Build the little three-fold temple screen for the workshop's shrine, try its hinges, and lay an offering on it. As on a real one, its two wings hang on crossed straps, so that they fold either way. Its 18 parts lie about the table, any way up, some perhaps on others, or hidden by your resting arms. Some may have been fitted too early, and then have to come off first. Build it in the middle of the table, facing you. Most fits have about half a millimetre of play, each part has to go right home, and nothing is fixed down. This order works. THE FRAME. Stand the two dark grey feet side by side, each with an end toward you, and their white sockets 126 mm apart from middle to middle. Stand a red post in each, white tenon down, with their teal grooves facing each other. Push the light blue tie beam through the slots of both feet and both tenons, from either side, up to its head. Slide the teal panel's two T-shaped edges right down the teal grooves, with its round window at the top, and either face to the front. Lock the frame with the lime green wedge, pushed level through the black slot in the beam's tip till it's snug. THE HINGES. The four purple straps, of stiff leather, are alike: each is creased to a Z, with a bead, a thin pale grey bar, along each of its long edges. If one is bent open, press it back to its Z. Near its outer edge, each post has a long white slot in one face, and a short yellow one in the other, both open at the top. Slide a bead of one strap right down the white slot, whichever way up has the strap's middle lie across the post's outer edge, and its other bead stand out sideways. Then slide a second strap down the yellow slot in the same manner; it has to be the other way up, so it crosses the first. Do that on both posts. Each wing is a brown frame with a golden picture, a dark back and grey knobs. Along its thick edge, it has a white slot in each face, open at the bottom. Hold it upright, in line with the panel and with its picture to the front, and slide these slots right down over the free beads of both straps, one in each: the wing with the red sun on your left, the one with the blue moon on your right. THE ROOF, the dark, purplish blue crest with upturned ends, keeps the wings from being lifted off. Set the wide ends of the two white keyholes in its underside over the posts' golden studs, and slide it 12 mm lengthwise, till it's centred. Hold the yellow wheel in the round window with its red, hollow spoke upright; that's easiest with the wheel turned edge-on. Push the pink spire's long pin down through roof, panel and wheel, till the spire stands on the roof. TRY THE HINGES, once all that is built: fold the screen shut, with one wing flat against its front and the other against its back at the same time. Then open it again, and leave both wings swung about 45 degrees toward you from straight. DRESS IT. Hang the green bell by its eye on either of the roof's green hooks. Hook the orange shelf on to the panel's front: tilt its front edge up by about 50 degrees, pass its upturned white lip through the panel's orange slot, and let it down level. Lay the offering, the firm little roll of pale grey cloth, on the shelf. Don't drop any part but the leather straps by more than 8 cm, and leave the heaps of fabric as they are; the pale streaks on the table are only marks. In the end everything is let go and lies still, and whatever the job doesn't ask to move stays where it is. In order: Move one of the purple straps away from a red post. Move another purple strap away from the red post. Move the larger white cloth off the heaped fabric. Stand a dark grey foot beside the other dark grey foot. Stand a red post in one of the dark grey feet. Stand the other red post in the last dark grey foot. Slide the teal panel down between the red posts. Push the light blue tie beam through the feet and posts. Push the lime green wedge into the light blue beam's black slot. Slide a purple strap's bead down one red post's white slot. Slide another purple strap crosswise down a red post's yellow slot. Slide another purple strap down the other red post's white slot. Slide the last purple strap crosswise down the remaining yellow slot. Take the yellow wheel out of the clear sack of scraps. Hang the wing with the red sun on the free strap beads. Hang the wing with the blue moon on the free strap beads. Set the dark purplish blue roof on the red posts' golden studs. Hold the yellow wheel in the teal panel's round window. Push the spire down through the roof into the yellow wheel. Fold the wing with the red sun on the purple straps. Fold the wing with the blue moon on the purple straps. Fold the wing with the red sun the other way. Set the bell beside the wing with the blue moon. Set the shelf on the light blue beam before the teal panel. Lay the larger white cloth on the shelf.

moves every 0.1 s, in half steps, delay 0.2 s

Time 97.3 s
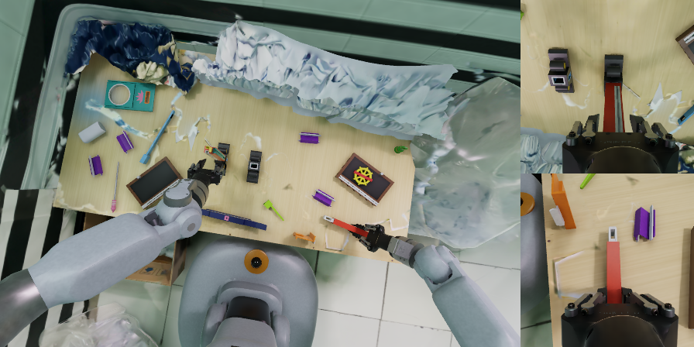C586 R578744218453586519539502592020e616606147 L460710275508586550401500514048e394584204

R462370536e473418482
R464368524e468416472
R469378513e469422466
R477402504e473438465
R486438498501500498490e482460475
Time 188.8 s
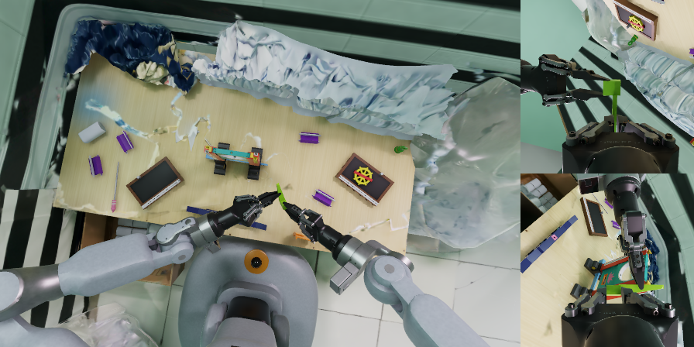C586 R514686242432554549486424564021e601580153 L512679250590504544464564568006e366633198

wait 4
L500500500500500500514
L500500500500500500513
L498500499500500500511
L496500498
L486500492
L477500488
L477502488
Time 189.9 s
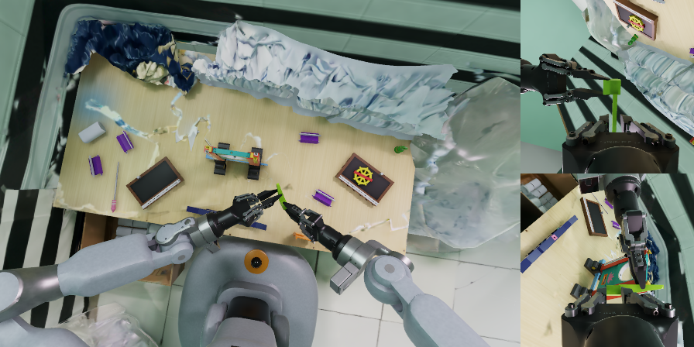C586 R514686242432554549486424564021e601580153 L510679249590504544464564568018e365633197

L482500491
L486500492
L488500493
L490502494e496490494
L491502494e497490497
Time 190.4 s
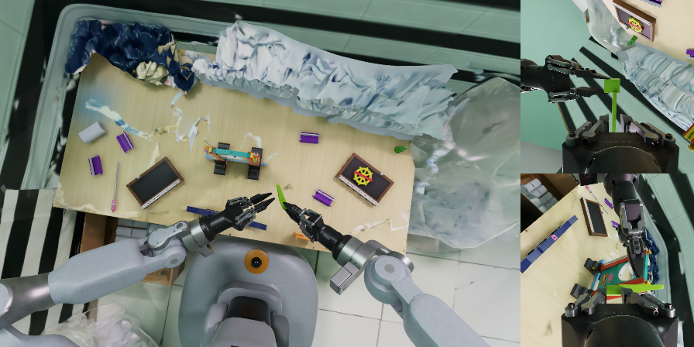C586 R514686242432554549486424564021e601580153 L506678247590504544464564568019e361632192

L491500496
L491500496
L493502497
hold
hold
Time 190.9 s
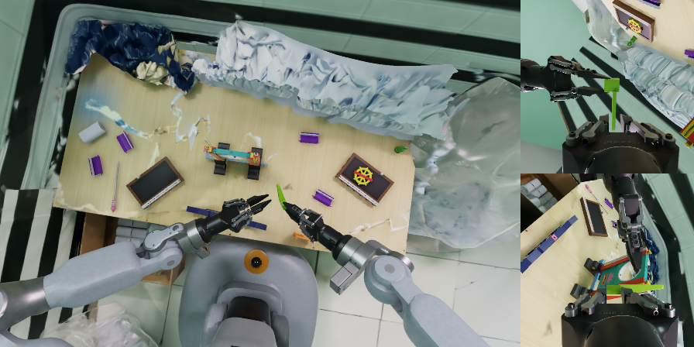C586 R514686242432554549486424564021e601580153 L504678246590504544464564568019e360630190

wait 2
L488506502496502500500e497488492
L459510505483508500500e486462475
L431504515474508496500e478448459
L434492523479502494500e481460462
L468494515493498497500e492482482
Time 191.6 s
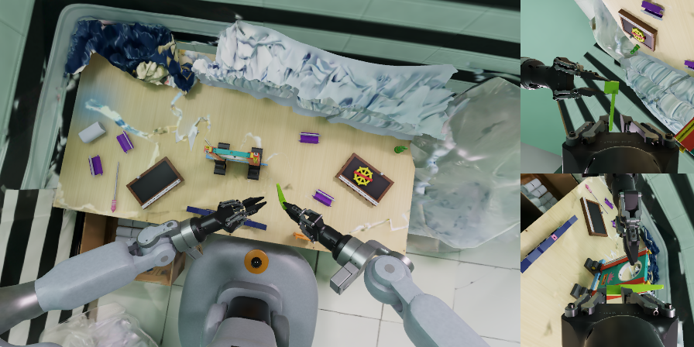C586 R514686242432554549486424564021e601580153 L497679245592507538469573561019e358627188

L491498505
hold
hold
hold
L507500499503506503500e505492509
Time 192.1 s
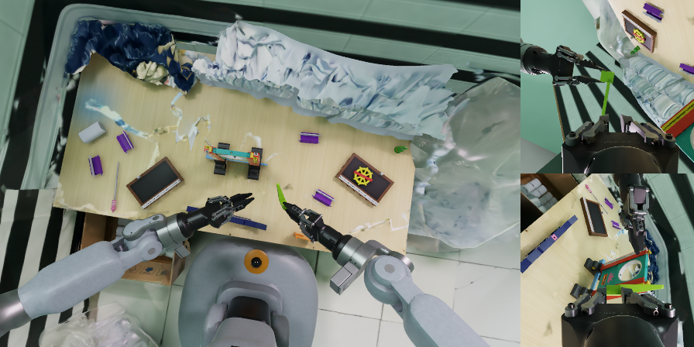C586 R514686242432554549486424564021e601580153 L493678247592507539470575558019e358620186

L528498496513522516500e522470531
L544498498527540530500e546436556
L542496513538550546500e571404565
L520500536542552560500e590376556
L491486565546546568500e600358534
L464468593546534573500e605356508
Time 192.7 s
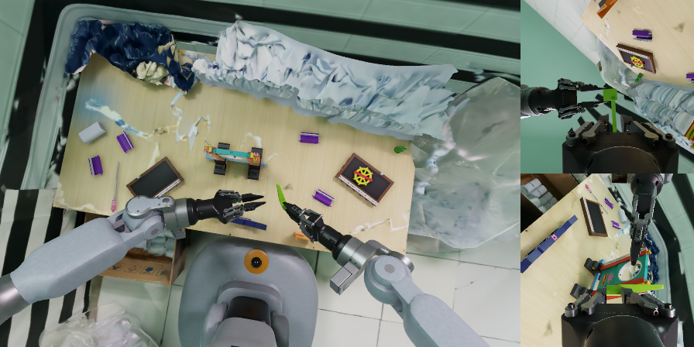C586 R514686242432554549486424564021e601580153 L501680246594533507477550583019e370604194

L450446603543520569500e599368486
L449436594536508554500e580396472
L466450562523502533500e550438477
L484478528508500512500e521476491
L497494507
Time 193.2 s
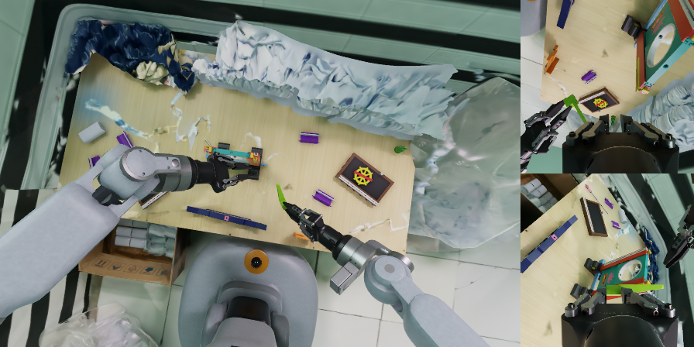C586 R514686242432554549486424564021e601580153 L490670266565575509478508597019e390577195

hold
hold
hold
L500512504504498510500e516490502
L496544520513496531500e552474506
L490566535526494554500e593458510
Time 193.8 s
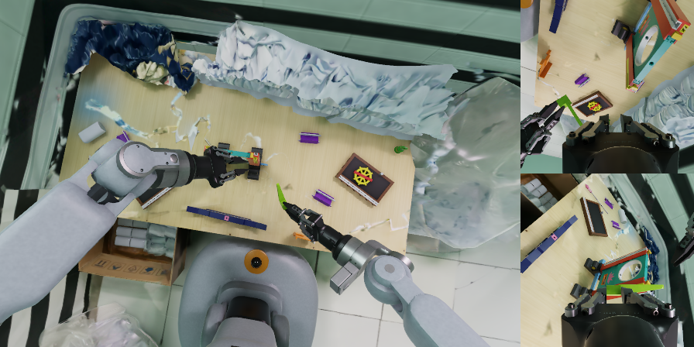C586 R514686242432554549486424564021e601580153 L489670268563577511476505597019e397573195

L478566543536496564500e614454506
L475544540536500560500e608462501
L481522525525502540500e574478498
L494506509510502517500e531492498
hold
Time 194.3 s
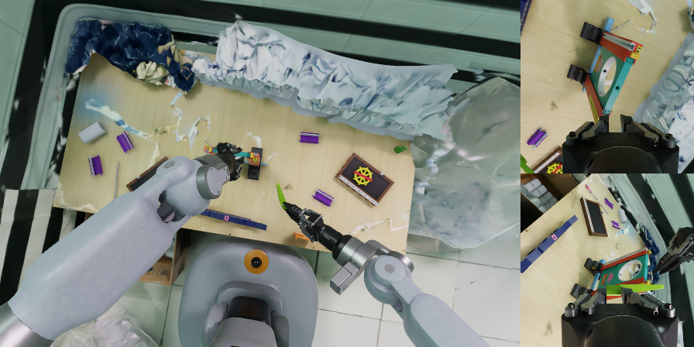C586 R514686242432554549486424564021e601580153 L484683278521591536479468592019e415566196

hold
hold
hold
L500498500500500500482
L500498500500500500482
L500500500500500500490
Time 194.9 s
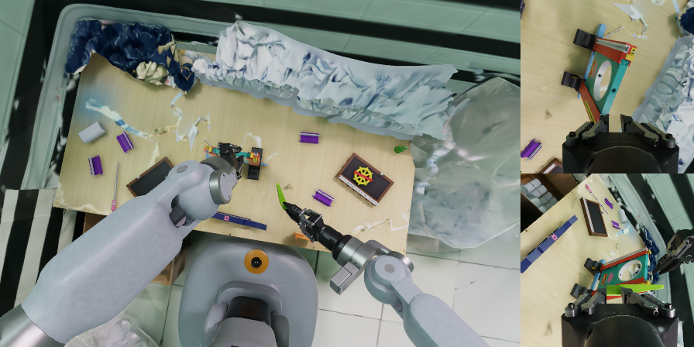C586 R514686242432554549486424564021e601580153 L483683279519591537480467592010e418565196

hold
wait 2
L500514500
L501526498
L502530496
L500524496
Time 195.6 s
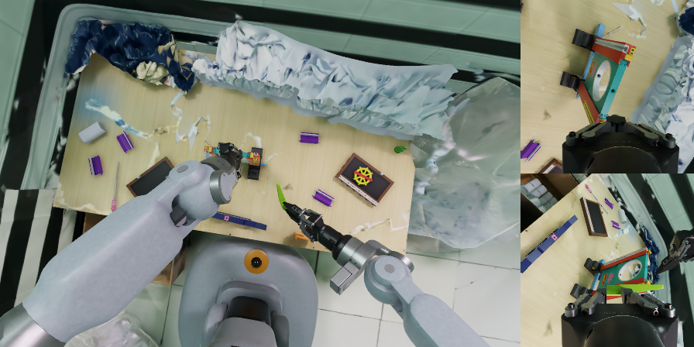C586 R514686242432554549486424564022e601580153 L484685279519591537480466592000e419565196

L499520497
L499518497
L499512497
L501508498
L501508498
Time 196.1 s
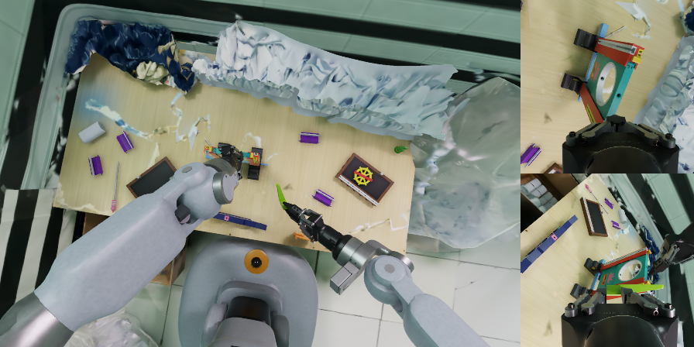C586 R514686242432554549486424564022e601580153 L484689279519591537480467592000e419567199

L501510498
L501512498e491508507
L499512497e491508507
L499510497
L500510496
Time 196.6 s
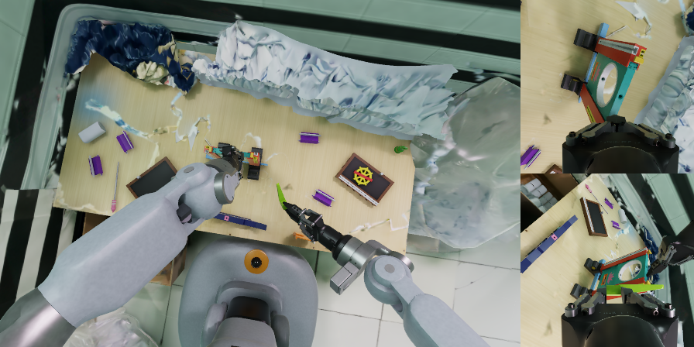C586 R514686242432554549486424564022e601580153 L484690279519591538480466592000e419568200

L498510495
L498510495
L498510495
L498510495
L498510495
L498510495
L499510493
L499510493
L499510493
L499510493
L499510493
L499510493
R506510511497504497490e497500507 L499510493
R521534534492510488490e491502529 L499510493
R535562562482518480490e482510555 L499510493
R541584579473524476490e474520580 L499510493
R532598580467528476490e467534597 L499510493
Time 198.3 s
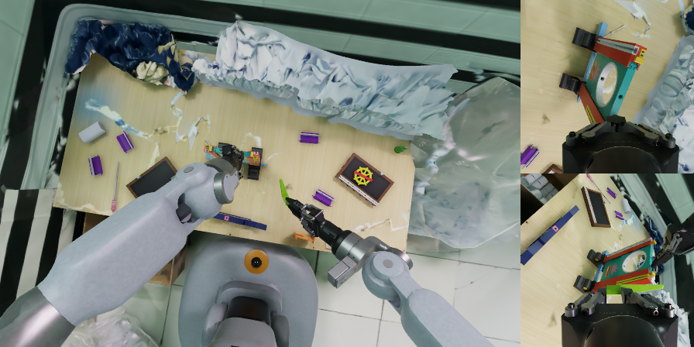C586 R518693248441563550486431571022e598582160 L484690279519590538480466592000e418568200

R510606565458532481490e461548607 L499510493
R475606535449532488490e456562609 L499510493
R441598506443530496490e453572604 L499510493
R411580479444526505490e455576590 L499510493
R403562463447522509490e460574572 L499510493
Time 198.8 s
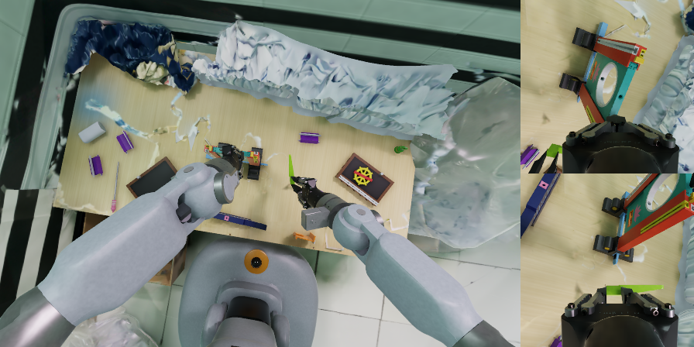C586 R519719259465589530503469595022e589592182 L484690279519590538480466592000e418568200

R411540459457516511490e467562554 L499510493
R439518475475508509490e481540531 L499510493
R475506492490502504490e493518512 L499510493
R496502500 L499510493
L499510493
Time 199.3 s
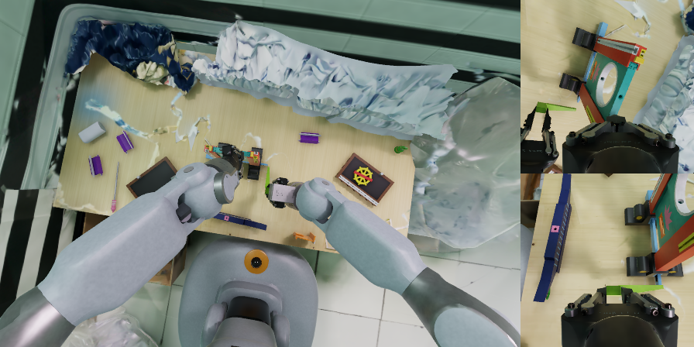C586 R502728251462592505515501599022e581605196 L484690279519590538480466592000e418568200

L499510493
L499510493
L499510493
L499510493
L499510493
L499510493
L499510493
L499510493
L499510493
L499510493
L499510493
R488524502e491516511 L499510493
R469568502e474546533 L499510493
R460582497e468554537 L499510493
R476548490e481532520 L499510493
R493512497 L499510493
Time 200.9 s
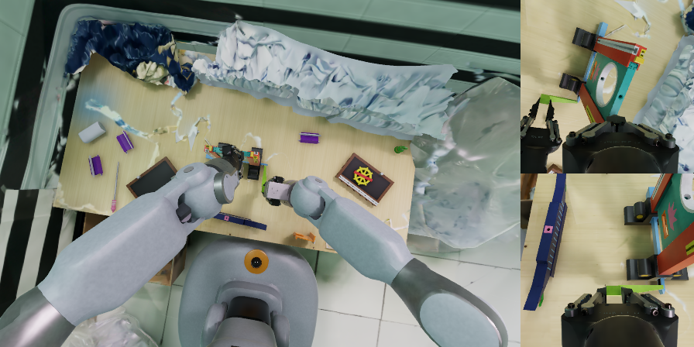C586 R497738252462592505515501599022e579610199 L484690279519590538480466592000e418568200

R500500504 L499510493
L499510493
L499510493
L499510493
L499510493
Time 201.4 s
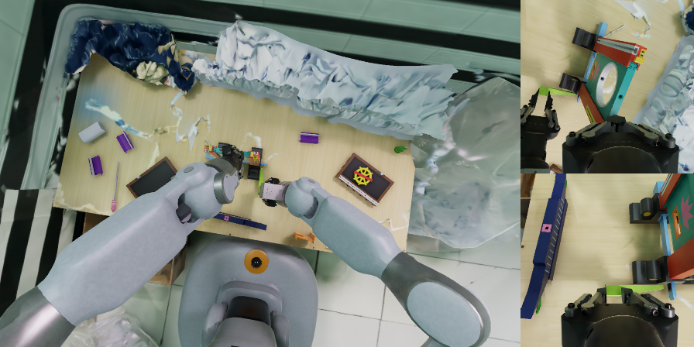C586 R497740251461592505515501599022e577613201 L484690279519590538480466592000e418568200

L499510493
L499510493
L499510493
L499510493
L499510493
L499510493
L499510493
R499498502 L499510493
L499510493
R500498506 L499510493
R501498509 L499510493
R500498511 L499510493
R500500511 L499510493
R500502511 L499510493
R501502509 L499510493
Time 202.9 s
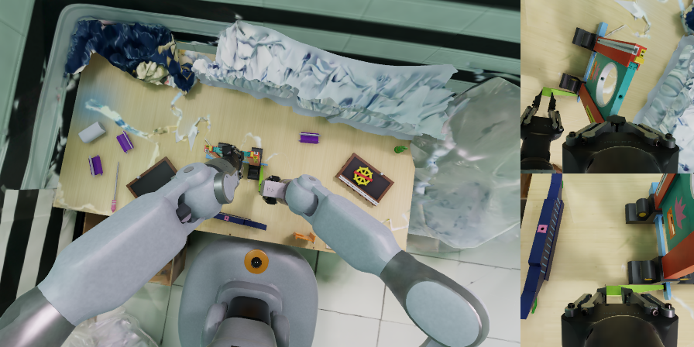C586 R497739254461592505516501599022e576613201 L484690279519590538480466592000e418568200

R500500506 L499510493
R500500506 L499510493
R501500509 L499510493
R501500509 L499510493
R500500504 L499510493
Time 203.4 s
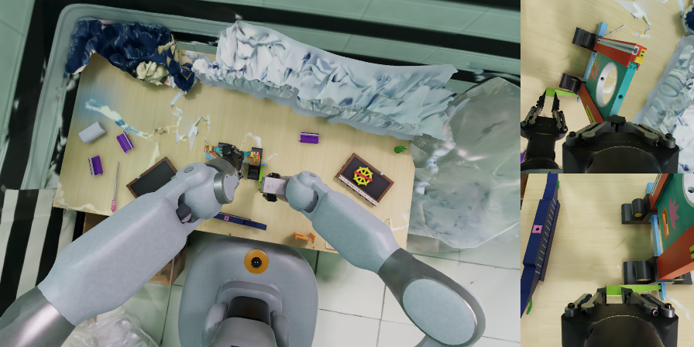C586 R497740256461592505516501599022e575614202 L484690279519590538480466592000e418568200

L499510493
L499510493
L499510493
L499510493
L499510493
L499510493
L499510493
L499510493
L499510493
L499510493
L499510493
L499510493
R499500502498498495490 L499510493
R499500502497498490490 L499510493
R502500512499498493490 L499510493
R504500517 L499510493
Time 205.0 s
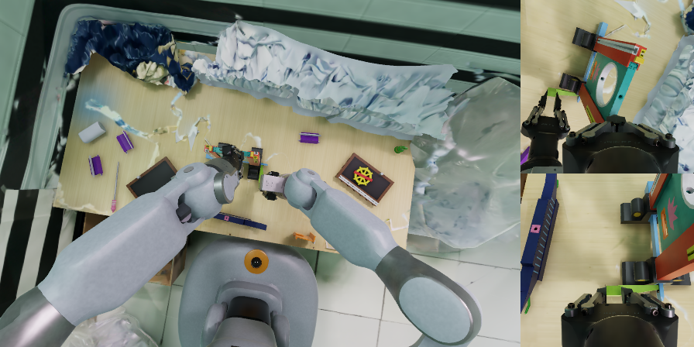C586 R497740256464593504514502599022e573614203 L484690279519590538480466592000e418568200

R504500523 L499510493
R502502520 L499510493
R502502520 L499510493
R501502518 L499510493
R502500512e506512500 L499510493
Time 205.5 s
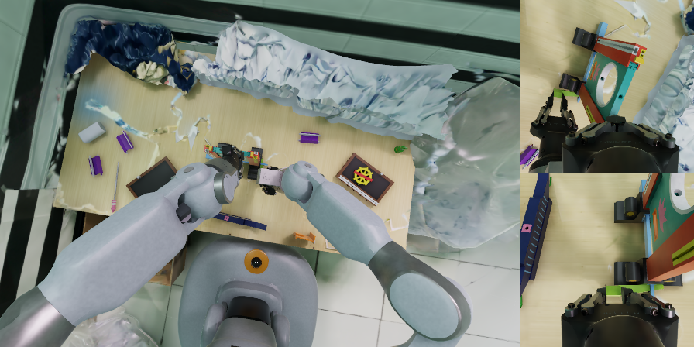C586 R497740261465594503514502599022e570614204 L484690279519590538480466592000e418568200

R501500509e509512499 L499510493
R499500508 L499510493
R499500508 L499510493
R499500508 L499510493
R501500509 L499510493
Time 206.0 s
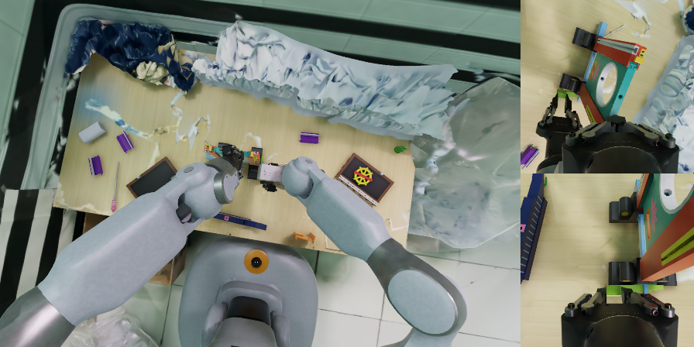C586 R498740263465594503514502599022e570616205 L484690279519590538480466592000e418568200

R501500509 L499510493
R500500511 L499510493
R500500511 L499510493
R500500511e504510500 L499510493
R500500511e506512500 L499510493
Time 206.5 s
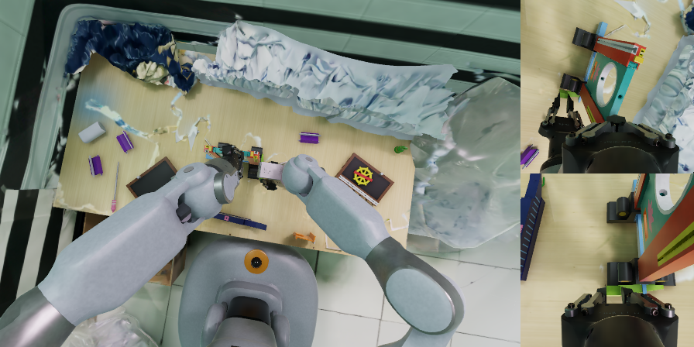C586 R498740264465594502514503599022e570617205 L484690279519590538480466592000e418568200

R499500508 L499510493
R500500506 L499510491
R500500504 L499510491
R500500504 L499510491
R500500504 L499510491
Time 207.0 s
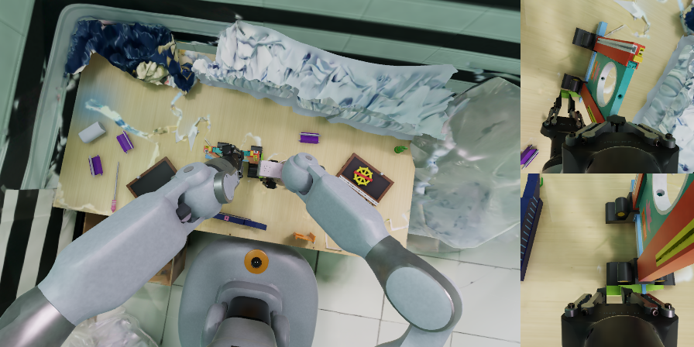C586 R497740265465594502514503599022e570618205 L484690280519590538480465592000e418568200

R500500504 L499510491
R500500504 L499510491
R500500504 L499510491
R501500503 L499510491
R501500503 L499510491
R500500504 L499510491
L499510491
L499510491
R501500503500500500515 L499510491
R500500500500500500515 L499510491
R500498500500500500513 L499510491
R502498494 L499510491
R514466493 L499510491
R525436493 L499510491
R520452499 L499510491
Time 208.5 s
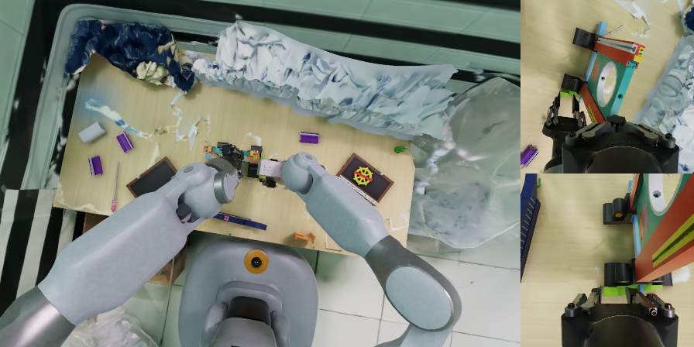C586 R498738265465594503514502599036e571617205 L484690280519590538480465592000e418568200

R506484496 L499510491
R500502489 L499510491
R501502492 L499510491
R501502492 L499510491
R503502493 L499510491
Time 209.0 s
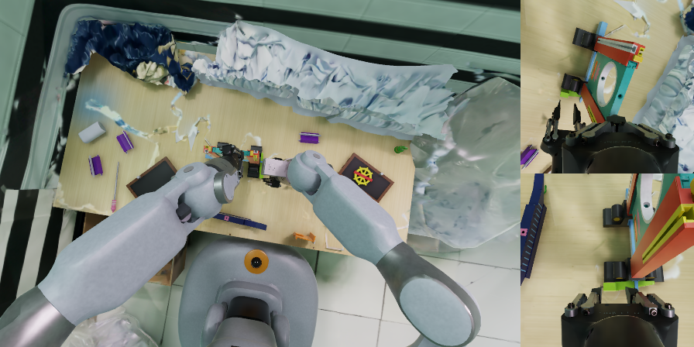C586 R500731266465594503514502599036e573613203 L484690280519590538480465592000e418568200

R502500494 L499510491
R502500496 L499510491
L499510491
L499510491
L499510491
L499510491
L499510491
L500474496500500500500
L500440500
L503446510
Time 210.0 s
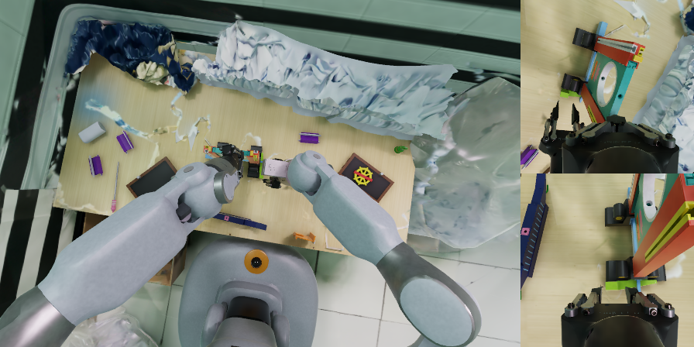C586 R500731265465594503514502599036e573612203 L484690278519591537480467592000e418568199

L502470516
L498492506
L498494506
L500494506
L500494506
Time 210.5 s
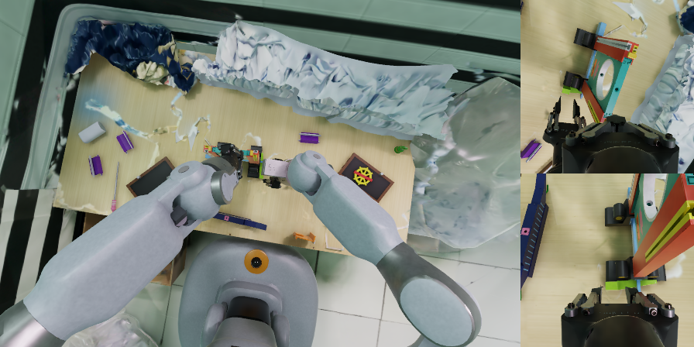C586 R500731265465594503514502599036e573612203 L484684279519591537480466592000e418566197

L498494506
L498496504
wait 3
L491500511502496494500e484506502
L465504544506484479500e443522507
L425516573510470461500e399546511
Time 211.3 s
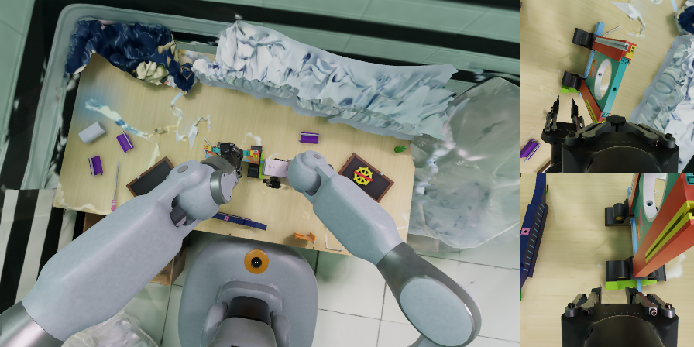C586 R500731265465594503514502599036e573612203 L483682281520590539479465591000e412568197

L383532586513456453500e370566506
L358544578513450453500e370574497
L366548553509454463500e392570489
L405540526503468477500e431548489
L465520505500488489500e474520496
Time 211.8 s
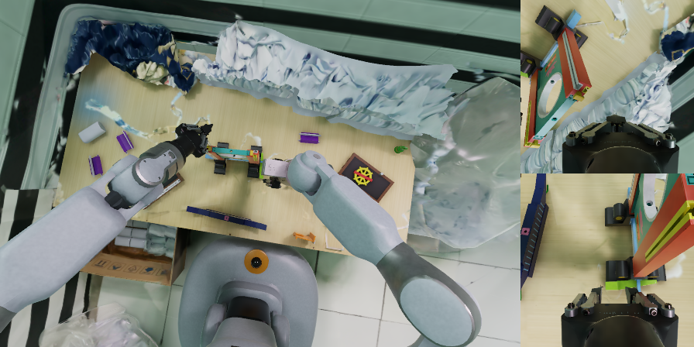C586 R500731265465594503514502599036e573612203 L455688301532573561435470570000e390579197

L498504499
L503500497
L503500497
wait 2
L498502506500498500500e503502503
L486510523502488496500e502510512
L469522544505476493500e502522522
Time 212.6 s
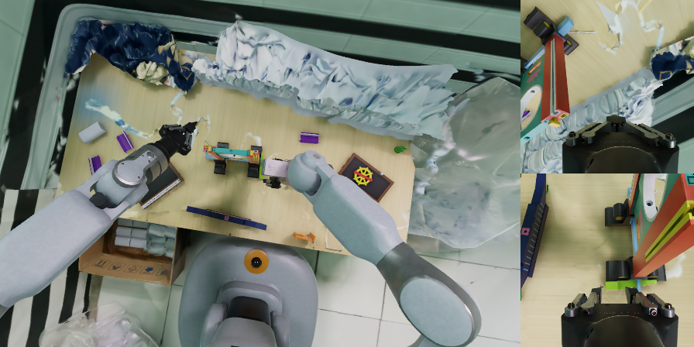C586 R500731265465594503514502599036e573612203 L450691302532571563430473566000e384585197

L448538554505464493500e502534531
L422554559504454491500e503546536
L399568556503444493500e501554539
L370586542500436496500e501562539
L359598518496434498500e500566537
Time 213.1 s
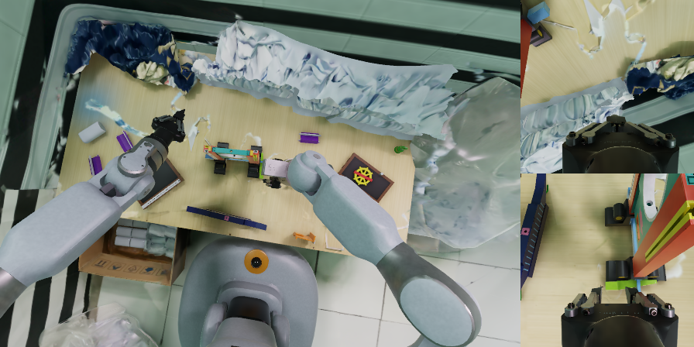C586 R500731265465594503514502599036e573612203 L433701316510566574409476533000e384593203

L341608492493430501500e499570534
L345610463490432504500e499570530
L353606438488436508500e499566523
L371596424488442508500e499560519
L398580422488452508500e498552514
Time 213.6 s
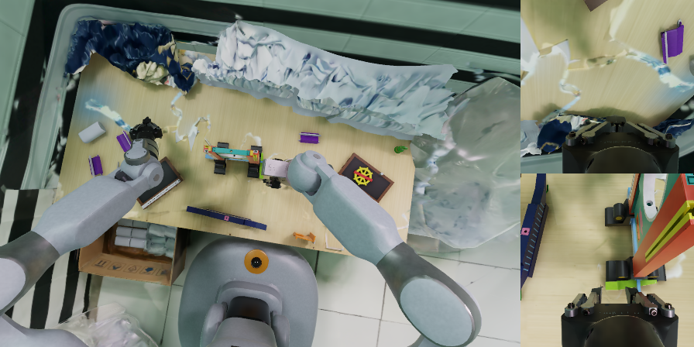C586 R500731265465594503514502599036e573612203 L394727311463570561407474474000e384609211

L426558433489464506500e499538508
L458534459492478503500e500524504
L484512487497492501500e501510503
hold
hold
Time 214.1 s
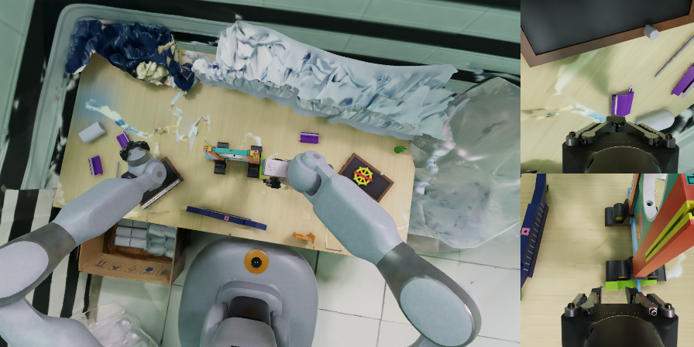C586 R500731265465594503514502599036e573612203 L377739297445572542419466452000e384618214

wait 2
L496506505502500501517
L491512507502500501517
L486518507500500500513
L485516509
L488514508
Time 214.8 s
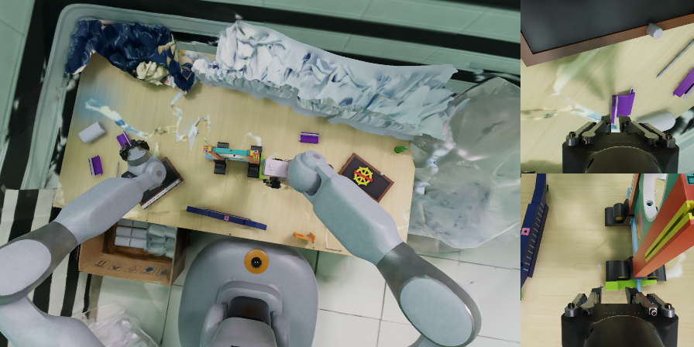C586 R500731265465594503514502599036e573612203 L376741298445572543419467452016e385619214

L496510505
L497508503
L498508506
L496508505
L498508506
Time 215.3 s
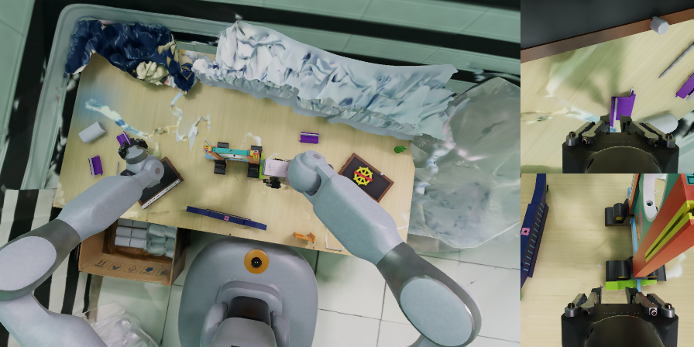C586 R500731265465594503514502599036e573612203 L373744299445572543419467451016e385621215

L497508503
L497508503
L498506504
L501504503500502500484
L504502502500502500484
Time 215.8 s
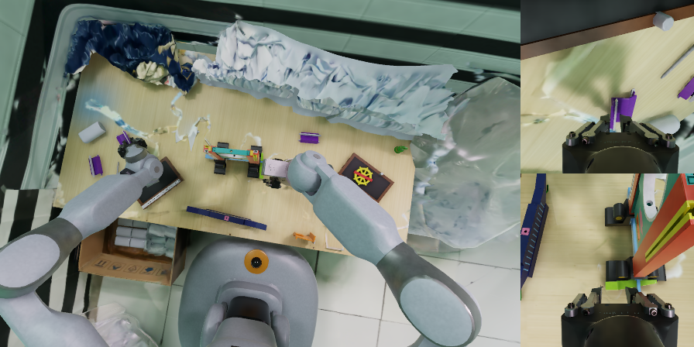C586 R500731265465594503514502599036e573612203 L372745300445571543419467451016e385622215

L501502498500500500492
L501502498500500500493
L501502498498500499493
hold
hold
hold
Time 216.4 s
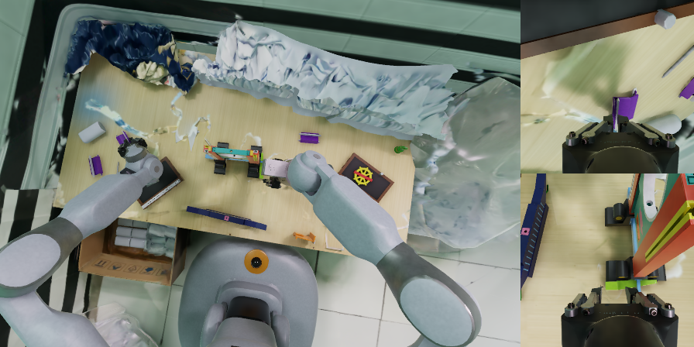C586 R500731265465594503514502599036e573612203 L372745301445572543419467452008e385621215

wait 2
L509478499e499486497
L530420499500498500493e491452485
L553350502e484416470
L569312500e479398455
L565320490e478406448
L543376489503504499493e484438461
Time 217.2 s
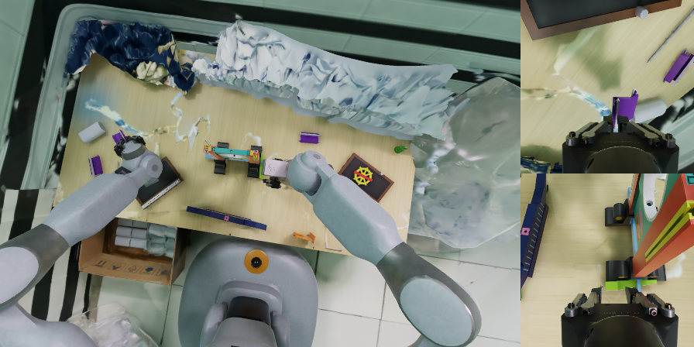C586 R500731265465594503514502599036e573612203 L381721298444572541420466451008e383611211

L519446497e490474481
L503486499
hold
L499496502
L499496502
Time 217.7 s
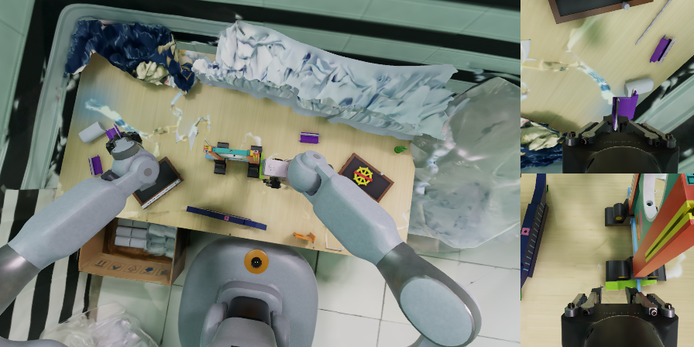C586 R500731265465594503514502599036e573612203 L386706297445572543419467452008e381601205

L499496502
L499496502
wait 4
R506478507501500498500e500484496
R524418521504498495500e503442482
R544346535510496491500e503392460
R558296539515498489500e503362439
